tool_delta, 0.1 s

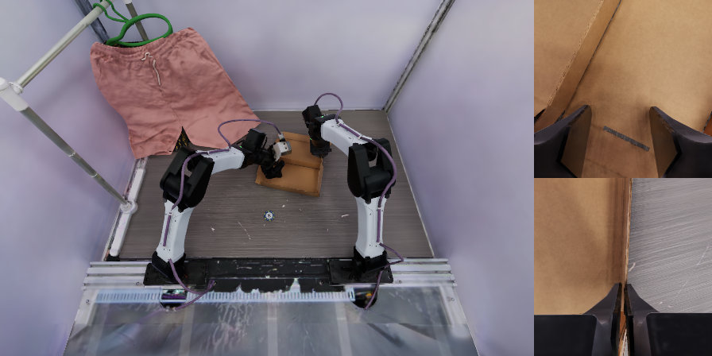R 215 806 568, 28 89 37, 96 -25 -12, 2. L 39 834 518, 77 61 16, 23 -3 -97, 55. Camera 855, -1 87 49, 100 1 0

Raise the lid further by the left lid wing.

R513497506504502499498 L487509505497497497499
